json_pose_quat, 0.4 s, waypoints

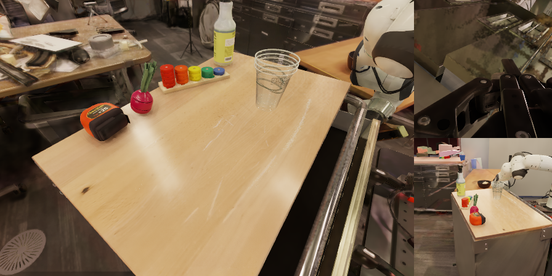R 289 -268 -223, 19 86 -48, -39 51 77, 0. Camera 354 401 302, 46 -56 -69, -78 -63 -1
{"arm": {"position": [0.289, -0.268, -0.223], "rotation": [0.181, -0.125, 0.851, 0.478], "gripper": 0.000}}

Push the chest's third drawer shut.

{"arm": {"position": [0.319, -0.238, -0.243], "rotation": [0.225, -0.109, 0.849, 0.465]}}
